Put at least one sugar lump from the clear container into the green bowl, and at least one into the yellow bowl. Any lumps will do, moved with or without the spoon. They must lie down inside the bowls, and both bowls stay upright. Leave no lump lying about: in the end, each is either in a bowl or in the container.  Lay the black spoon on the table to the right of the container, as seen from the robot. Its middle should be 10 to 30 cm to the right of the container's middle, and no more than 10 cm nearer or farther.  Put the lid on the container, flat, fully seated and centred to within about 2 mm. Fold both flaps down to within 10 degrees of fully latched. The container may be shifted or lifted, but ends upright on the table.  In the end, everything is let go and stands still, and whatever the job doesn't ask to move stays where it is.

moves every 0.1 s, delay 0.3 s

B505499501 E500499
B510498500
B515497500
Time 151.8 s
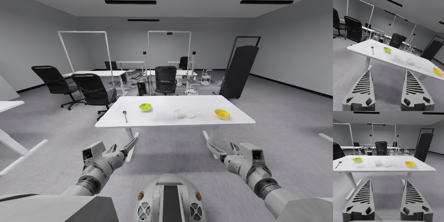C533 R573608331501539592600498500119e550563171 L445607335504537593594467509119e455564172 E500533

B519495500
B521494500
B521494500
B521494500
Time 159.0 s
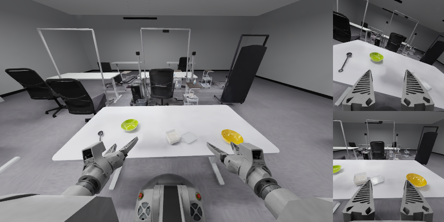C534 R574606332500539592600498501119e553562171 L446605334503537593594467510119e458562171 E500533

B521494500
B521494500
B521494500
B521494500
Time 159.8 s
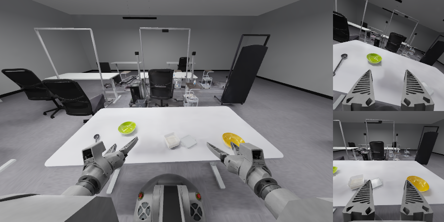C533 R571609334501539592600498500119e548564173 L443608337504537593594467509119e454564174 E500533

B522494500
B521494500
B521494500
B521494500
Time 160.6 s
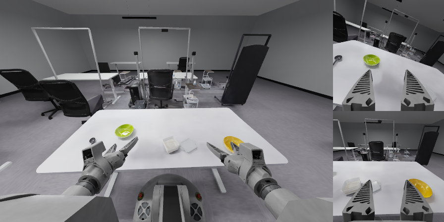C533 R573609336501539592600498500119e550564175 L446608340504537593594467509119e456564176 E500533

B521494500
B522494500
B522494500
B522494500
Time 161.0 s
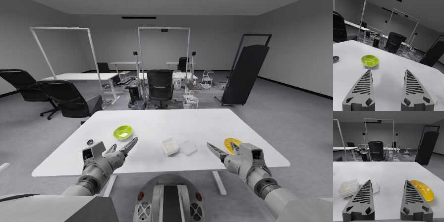C533 R570607331500539592600498501119e548562170 L443606333503537593594467510119e454563170 E500533

B522494500
B516495500
B511496500
B507497500
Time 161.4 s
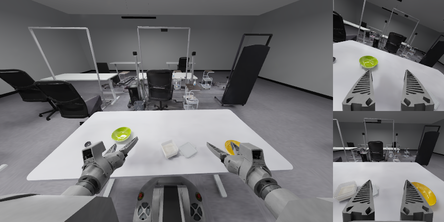C533 R573606337499539592600498501119e553562176 L446605339503537593594467511119e458562176 E500533

hold
hold
hold
hold
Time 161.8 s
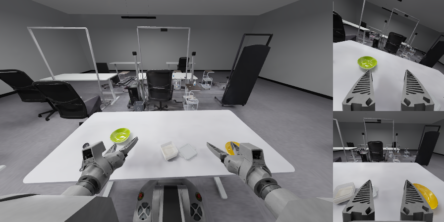C534 R573606332500539592600498500119e551562172 L446605335504537593594467510119e457561172 E500533

R495502505497496500460
R490504510495491499460
R479505521491483499460
R472507529487477498460
R467505534486472496460e590583622
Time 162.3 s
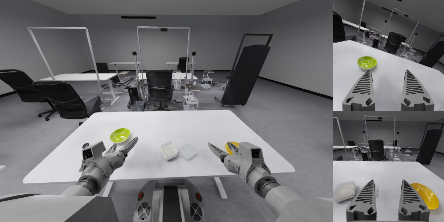C534 R572608334495543590600498506075e558570179 L446605335504537593594467510119e456561172 E500533

R466504537485469494473e607552640
R471504536486469490489e624499635
R478504533488470486500e613456622
R477509529487468484500e595432618
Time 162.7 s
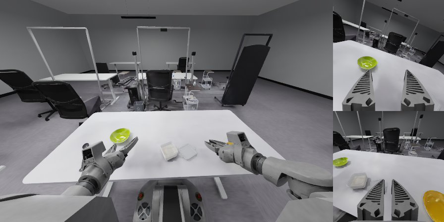C534 R557614343466560572591503541018e584589209 L446605335504537593594467510119e457562172 E500533

R481510530487467481500e573415619
R487505532491468480500e543415614
R486502533492467479500e513427610
R483501532494465477500e490436609
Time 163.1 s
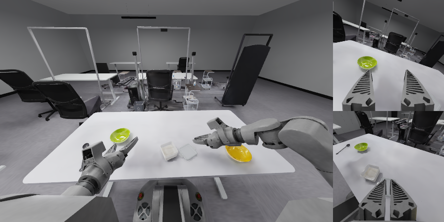C533 R542620349451577541567503574014e615581250 L446605335504537593594467510119e457562172 E500533

R477500530494461475500e473437611
R473501526496456472500e459434610
R470502523498452468500e446428608
R470502519502450465500e435425600
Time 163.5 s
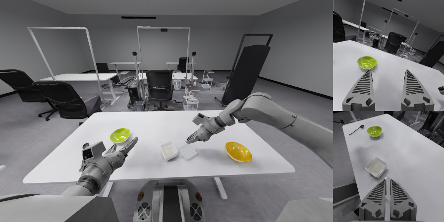C533 R533626352454587518541503591014e618565279 L446605335504537593594467510119e456562172 E500533

R472503516505449464500e426425589
R477500514508455468500e429432569
R478495513510463475500e437445548
R476488511508479489500
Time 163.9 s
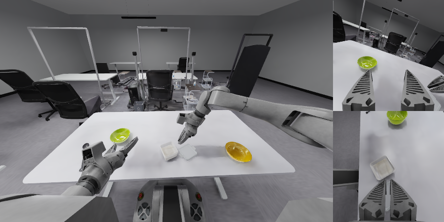C533 R520632352474597496497503600014e604552303 L446605335504537593594467510119e457562172 E500533

R483496502503489495500
R494500499501495497500
R497500499e496491503
Re499492501
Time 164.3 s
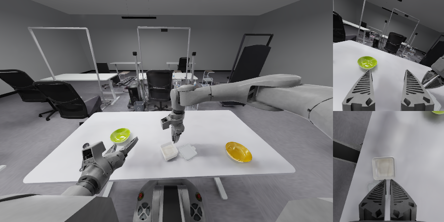C533 R514632355499600500463500593014e587537318 L446605335504537593594467510119e456562172 E500533

R499498502
hold
hold
hold
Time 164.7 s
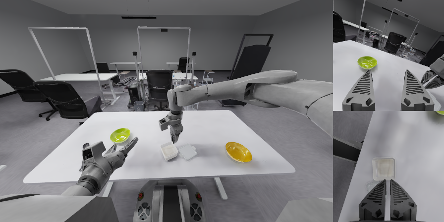C533 R513631355500600501461500592014e585535320 L446605335504537593594467510119e456562172 E500533

R490509492499499500500
R483516486
R485514487499499500500
R492515492e493498502
R495517496e495498501
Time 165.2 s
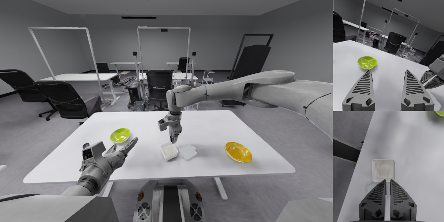C533 R510634353500600500460500592014e583536320 L446605335504537593594467510119e456562172 E500533

R496513500
R497511499
R498511497
R498508498
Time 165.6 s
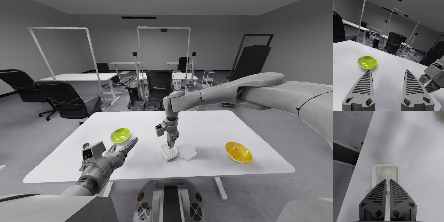C533 R507640351500600500460500592014e580537320 L446605335504537593594467510119e456562172 E500533

R499507499
R500506500e500497501
R501506501e500496501
R500503502
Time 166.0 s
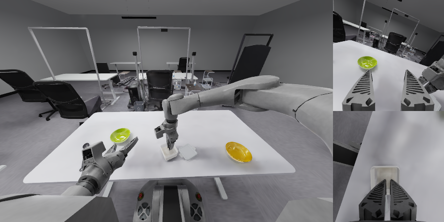C533 R507643350500600499460501592014e579539320 L446605335504537593594467510119e456562172 E500533

R499504501
R499506500
R500505499
R500502499
